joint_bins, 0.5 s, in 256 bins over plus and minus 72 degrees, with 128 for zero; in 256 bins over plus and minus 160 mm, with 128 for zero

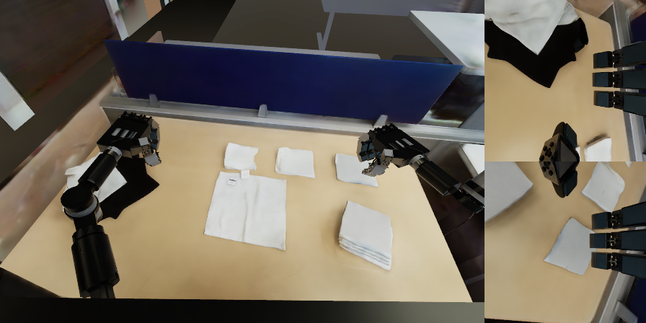R joints 100 -19 -106 -85 8 1 52, 590 -454 160, -6 1 -100, -94 33 6, 53, tips -113 -61 133, -117 -122 135, -92 -140 134, -68 -159 127. L joints -85 -102 -137 114 -67 -41 -96, 588 315 211, 0 1 -100, 88 48 1, 59, tips -112 60 135, -120 126 135, -95 146 135, -70 163 127. Torso joints 24. Base. Camera 42 0 808, 66 0 -75, 1 -100 0

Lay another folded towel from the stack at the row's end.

67 99 201 84 118 157 108 131 128 129 129 125 124 129 125 124 129 126 125 129 128 128 128 128 128 128 128 128 128 128 128 128 128 128 128 128 128 128 128 128 128 128 128 128
